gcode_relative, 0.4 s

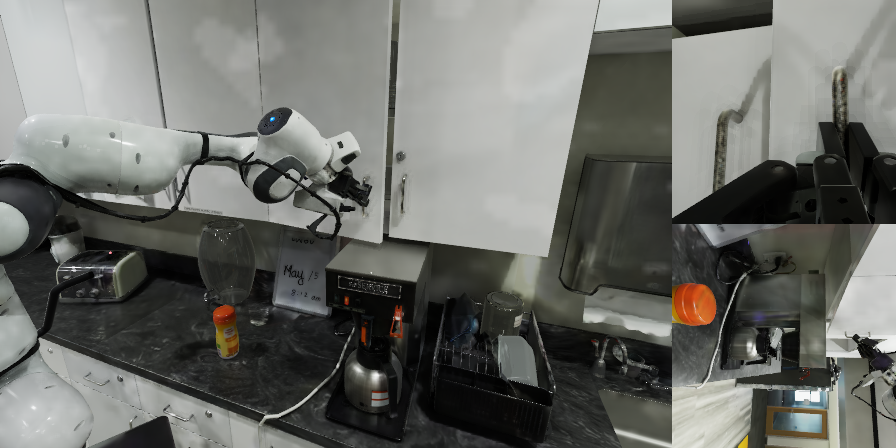R 702 20 578, 79 19 -59, -23 97 -1, 9. Camera 154 -624 778, 56 78 -30, 81 -58 0

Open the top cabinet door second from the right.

G91 G1 X-59.9 Y-7.5 Z0.0 A-0.1 B0.8 C-2.4 S0.6
